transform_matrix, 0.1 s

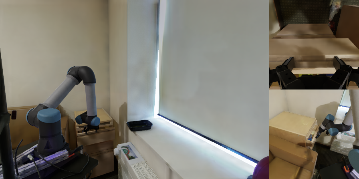R 487 163 -82, 20 27 -94, -80 60 0, 85. Camera -458 -813 531, 88 45 -13, 46 -89 1
matrix: -0.567 -0.798 0.204 0.487 -0.751 0.603 0.269 0.163 -0.338 -0.001 -0.941 -0.082; gripper: 0.085

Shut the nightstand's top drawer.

matrix: -0.565 -0.800 0.203 0.502 -0.753 0.601 0.269 0.184 -0.337 -0.001 -0.941 -0.085
